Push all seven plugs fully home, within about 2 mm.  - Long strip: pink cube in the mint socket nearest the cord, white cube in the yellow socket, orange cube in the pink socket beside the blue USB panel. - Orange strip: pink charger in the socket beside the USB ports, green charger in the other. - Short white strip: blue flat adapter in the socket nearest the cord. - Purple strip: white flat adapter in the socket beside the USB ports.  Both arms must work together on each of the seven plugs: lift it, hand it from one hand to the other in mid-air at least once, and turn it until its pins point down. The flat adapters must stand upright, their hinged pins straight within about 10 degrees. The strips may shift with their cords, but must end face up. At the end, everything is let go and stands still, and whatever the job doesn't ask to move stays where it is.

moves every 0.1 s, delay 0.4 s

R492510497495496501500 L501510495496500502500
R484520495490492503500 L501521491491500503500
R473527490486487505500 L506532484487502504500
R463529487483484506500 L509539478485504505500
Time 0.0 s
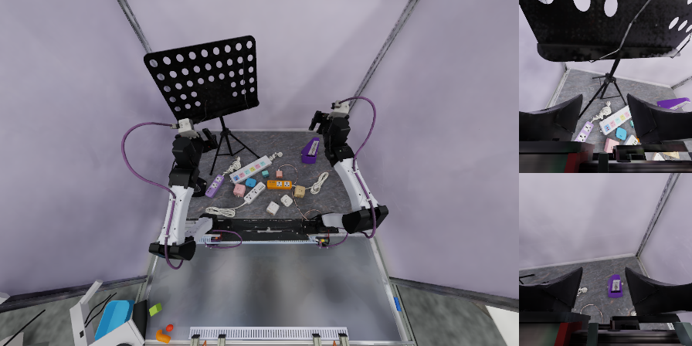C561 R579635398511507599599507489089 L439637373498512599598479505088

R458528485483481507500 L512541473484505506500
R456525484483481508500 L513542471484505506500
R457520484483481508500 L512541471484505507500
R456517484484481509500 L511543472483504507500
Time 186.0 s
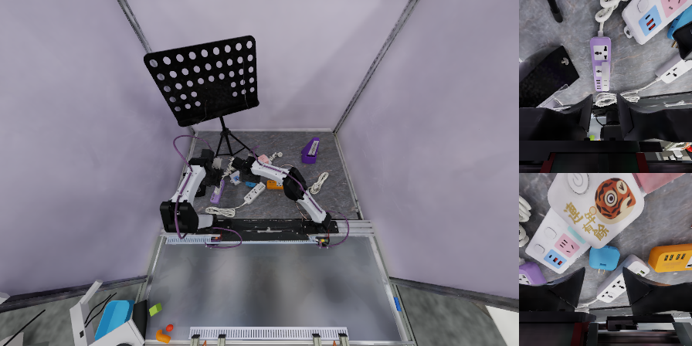C561 R486727359503594533599502485080 L436707343502598519598502482046

R499526507
R501529506
R503532505498500497500
R505532504498501496500
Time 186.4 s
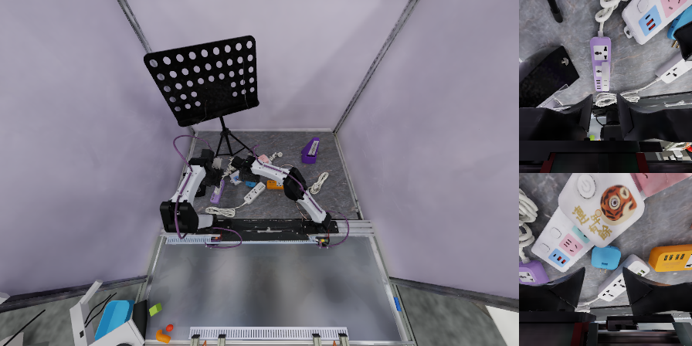C561 R485726360502594534599503485080 L436707343502598519598502482046

R505530504498501496500
R506529504498501496500
R506529504497501496500
R506528504497501496500
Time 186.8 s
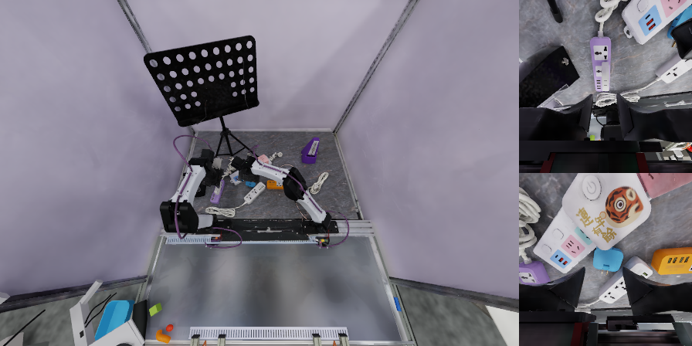C561 R484727360501594535599505486080 L436707343502598519598502481046

R505526504498501496500
R505526504498501496500
R504526504498501496500
R505524503498501496500
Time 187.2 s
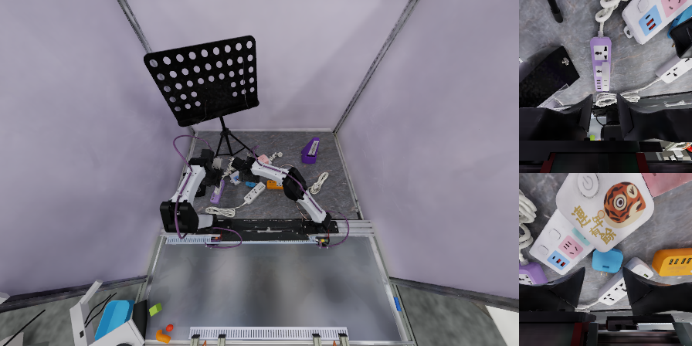C561 R484728360501594535599504486080 L436707343502598519598502481046

R504516502498500497500
R502504502
R500497501
R500497501
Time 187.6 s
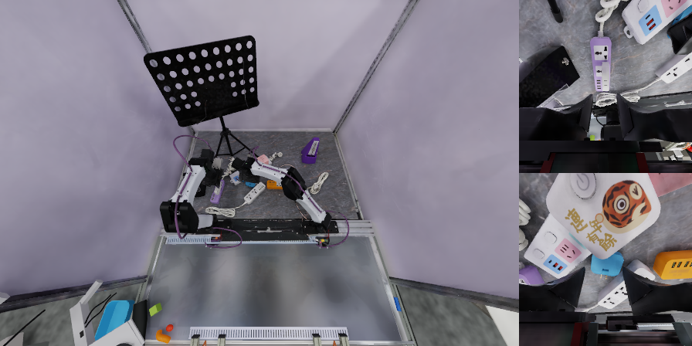C561 R485734361504594533599501485080 L436707343502598519598502481046

R499497501
R499496501501500501472
R499495501501501501472
R503496499500501499479
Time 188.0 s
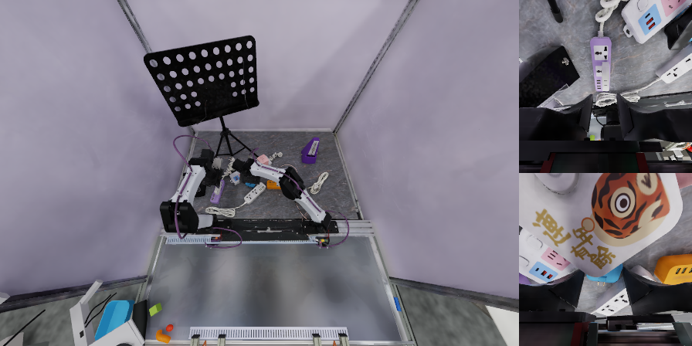C561 R486736361505595532599500486080 L436707343502598519598502481046

R507497496498501497484
R508488495498501497484 L502500498499500499500
R509479494498501496484 L503500495497501499500
R506466498500500498490 L507495496498503496500
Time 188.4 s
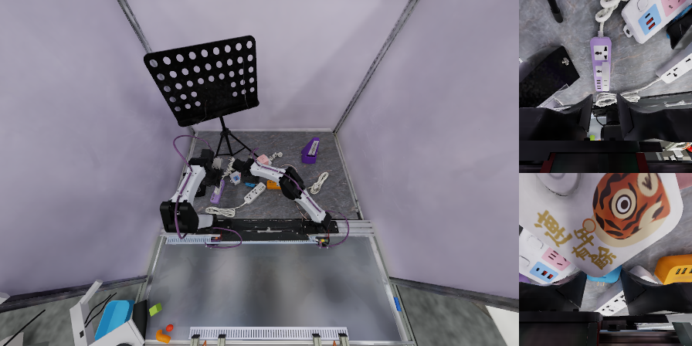C561 R486736361505595532599500486068 L436707343502598519598502481046

R501455502502499500490 L512490498499505494500
R492450510507498504490 L521491497498508490500
R487449515511496507490 L528494496497511487500
R492450506515492506490 L534499491494514485500
R498447496519488505490 L537501488493515484500
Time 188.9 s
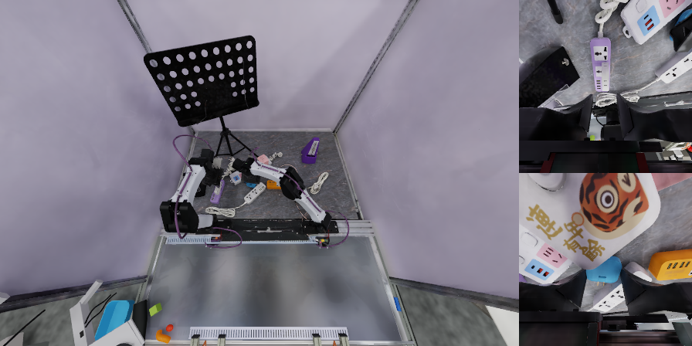C561 R487733360507595530599497486068 L436706343503598520598501481046

R499443489523484506490 L539498487493516484500
R495437486526482508490 L539494488494516483500
R489439488528481511490 L539490489494516483495
R489447490527482510490 L538488489494515483495
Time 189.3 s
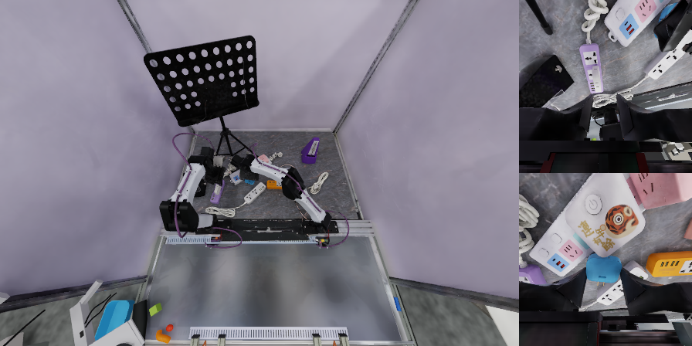C561 R486727363505593536599499490068 L442704344514597519596491474046

R492454491527482509490 L539487487494516483495
R492455492527483509490 L539486486494516482500
R492453491527482510490 L539484486493516482500
R491449490527482511490 L538483486493516482500
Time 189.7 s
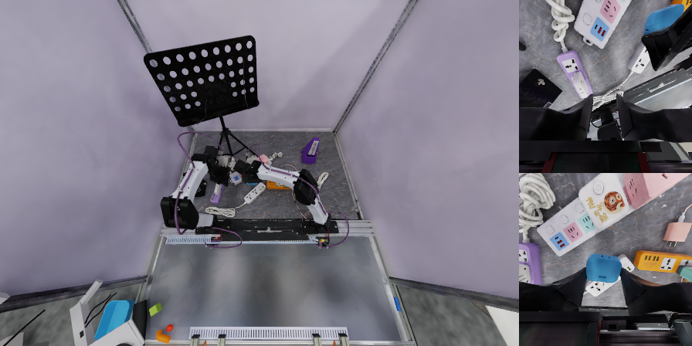C561 R489716356495586551600501508068 L451703343529595513589477461043

R490447490527482511490 L538481485493515482500
R490447489527483511490 L538479484493515482500
R490448488526483511490 L537476483492515482500
R491450487526482512490 L537474483492516482500
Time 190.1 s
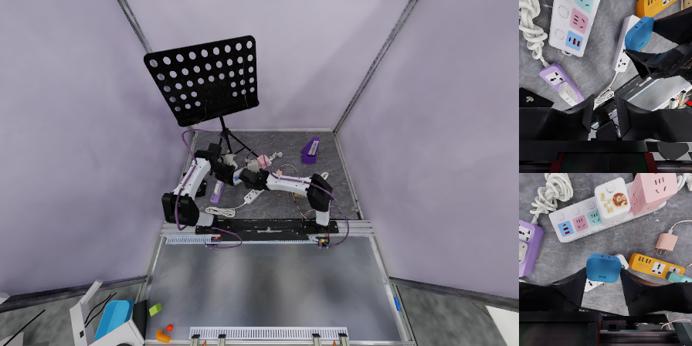C561 R492712350482575564596500527068 L460699343544590506580465451040

R492451487524483512490 L536473486493514483500
R491453488521485512490 L533475488494511485500
R490454490519488512490 L529477490495509486500
R489460493514492512490 L521483490495506489500
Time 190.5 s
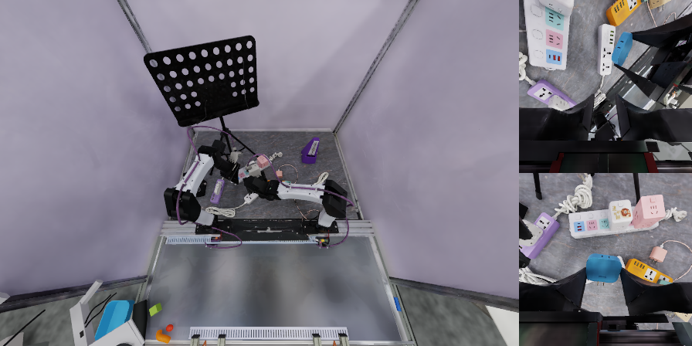C561 R493705345467561572589496544068 L470693343556583498567453442040

R493467493512493510490 L520488489495506491500
R495470493510494510490 L519492488495506493500
R497472492509495509490 L520493488495506494500
R496471491508495509490 L519494489495506494500
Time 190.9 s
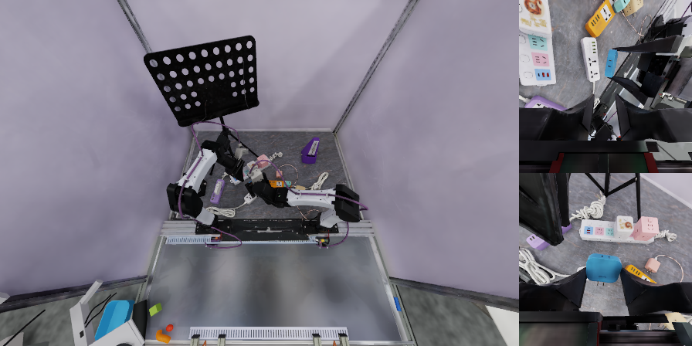C561 R493699342453548574582491557068 L477687343565576492555446437040

R494471492507496509490 L516494490495504495500
R495474493506496509490 L514496489495504495500
R497477493505497508490 L513499487495504496500
R498478493505497508490 L513500486495504496500
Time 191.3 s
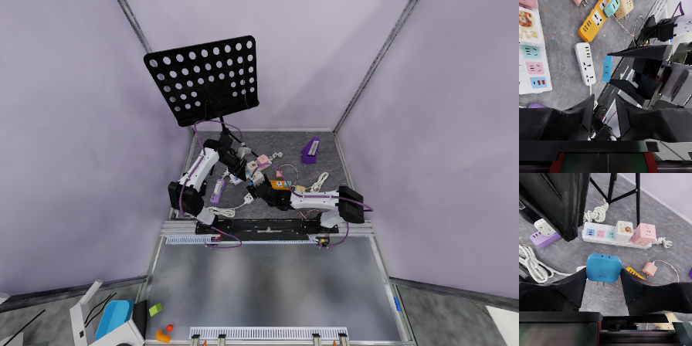C561 R494698340449543575579488561068 L481685343567573489550443435040

R496477494504498509490 L511500487495503497500
R494477495504498509490 L509500488495502497500
R493477496503499509490 L507501489494501497500
R494478496503499508490 L507501490494501497500
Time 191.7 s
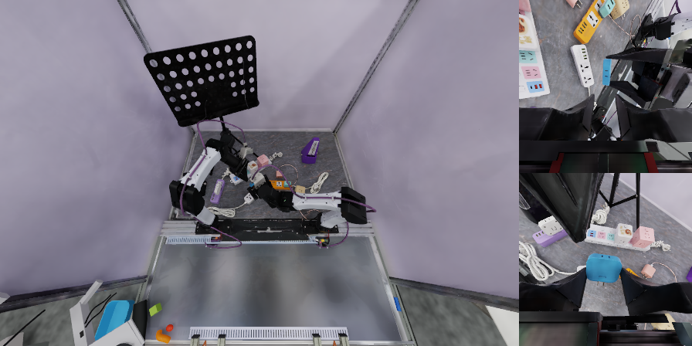C561 R495697339447540574577486562068 L483685342568572486548443434040

R494479496503499508490 L507501490494501497500
R495480497502499508490 L507501489494501497500
R497485499502500506490 L506501490494501498500
R499493500 L503502492495500499500
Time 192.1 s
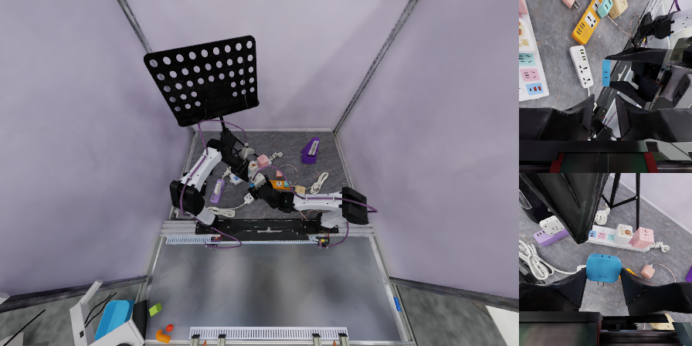C561 R495696339446539574576486563068 L484685342568572486547443433040

L501501495497500499500
R500504499 L500501497
R500504499
R500504500
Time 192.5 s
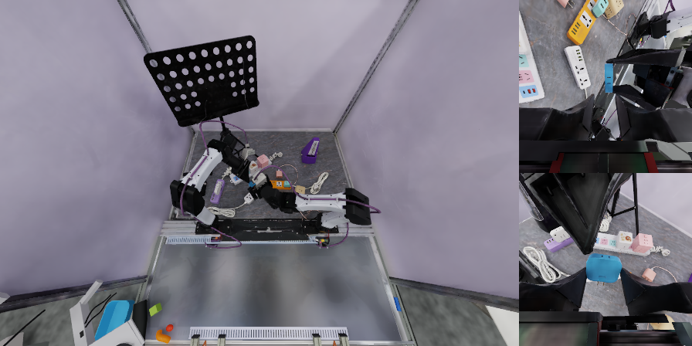C561 R493690338442532575577491563068 L486684340569570483545439434040

R500504500
R500504500
R500504500
R500504500
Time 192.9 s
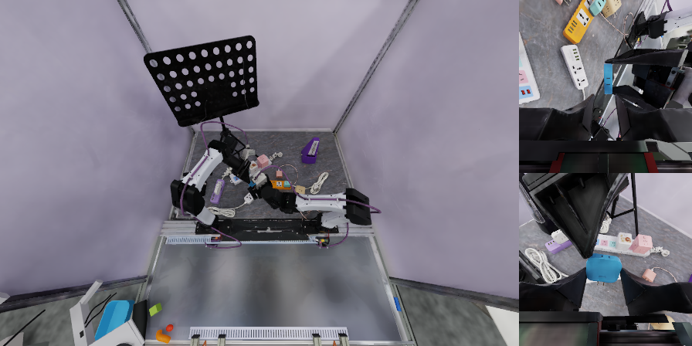C561 R493690338442532575577491563068 L486685339570569481544438435040

R500503500
R500503500
R500503500
R500503500
R500502500
R500502500
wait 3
L499502497497501506500
L498503495494503511500
L507504501495505512500
L514503508497506511500
L515503511500505508500
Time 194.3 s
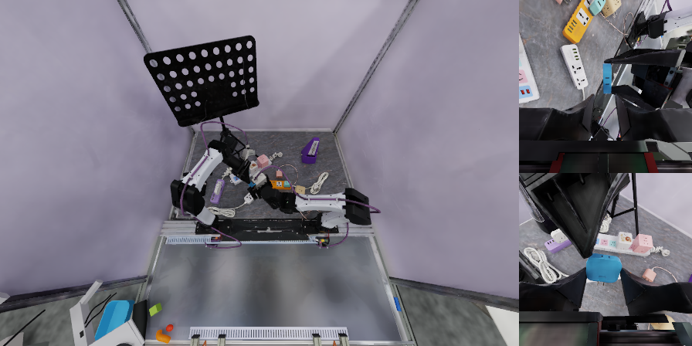C561 R493691338443532575577490563068 L486685339570569481544438436040

L512506507501503506500
L507508502501501504500
L505508500501500503500
L504509500501500503500
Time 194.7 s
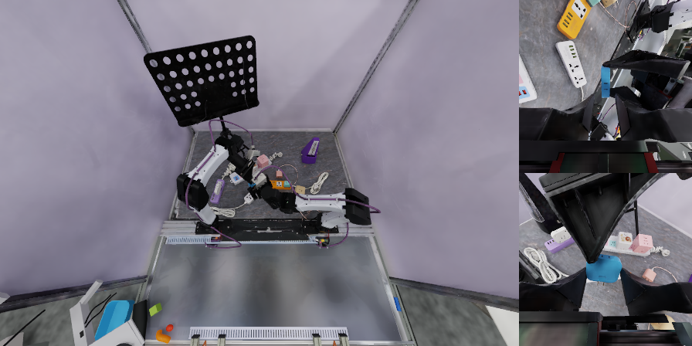C561 R493691338443532575577490563068 L490686339563573473545438436040

L504511499501499503500
L504513499501500503500
L504512499
L503510499
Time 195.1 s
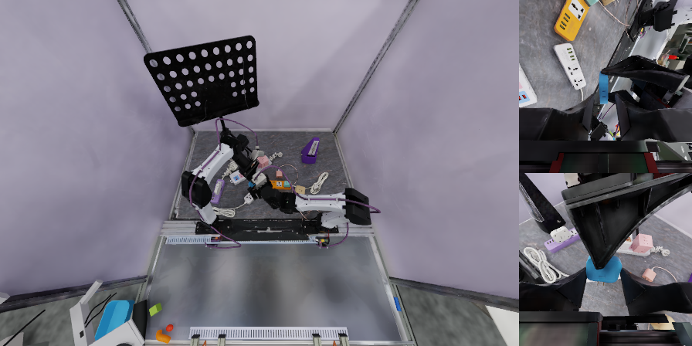C561 R493691338443533575577490563068 L493687339560574471545438436040

L501509499502500502500
L500507500
L499503502503500501500
L499502502503500501500
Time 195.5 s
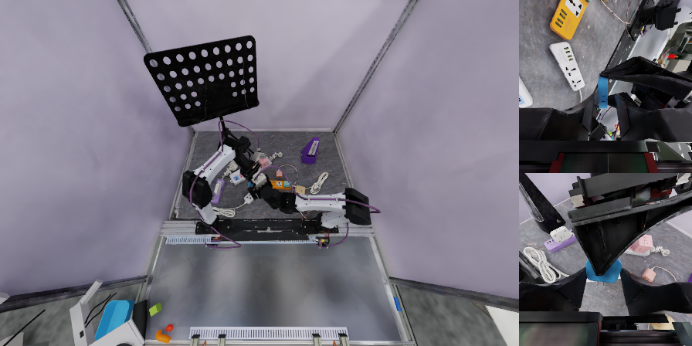C561 R493691338443533575577490563068 L494689337559575469546438437040

L499502502503500501500
L499502502503500501500
L499502502503500501500
L499502502
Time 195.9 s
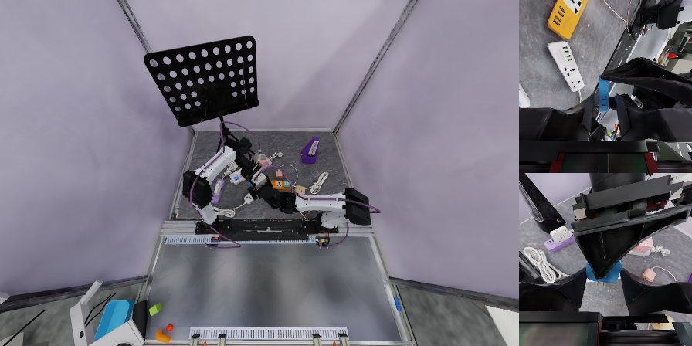C561 R493691338443533575577490563068 L495691337559575469546437437040

hold
hold
L500498500
L500497499
L500498499
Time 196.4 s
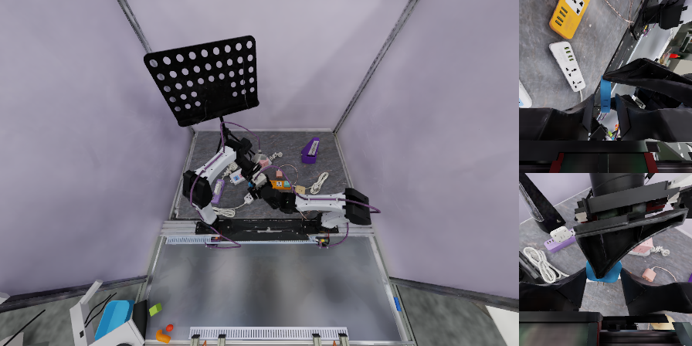C561 R493691338443533575577490563068 L495692337558576469547438436040

hold
hold
hold
L500500500499500500466
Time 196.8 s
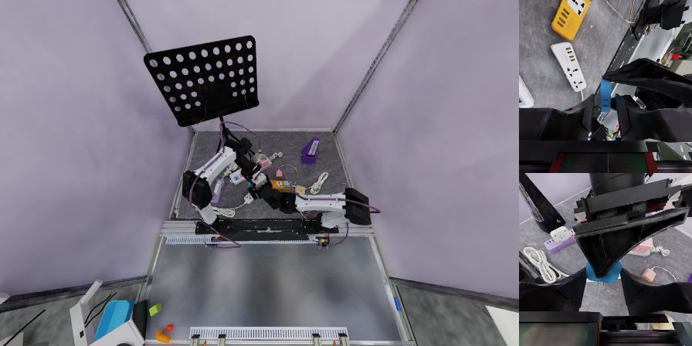C561 R493691338443533575577490563068 L494691337558576471547440435040

L500500500499500500466
L500500500499500500477
L500500500499500500491
R499500500500500500518 L500500500499500500491
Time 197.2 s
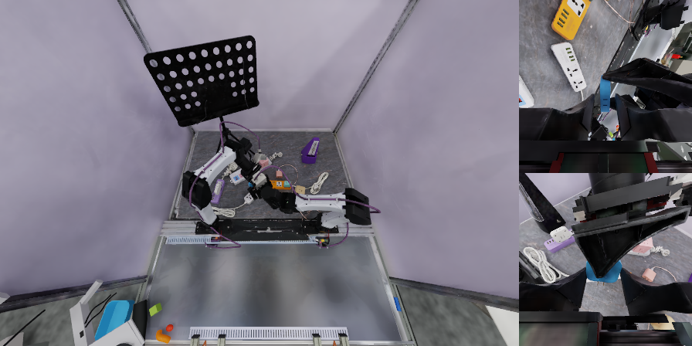C561 R493691338443533575577490563068 L494691337558576471546440435035

R499500500500500500518 L500500500499500500491
R502502501499501499516 L498501499499500501490
R505504501499503498500 L496502499500501503490
R513503495497505498500 L495501505503499504490
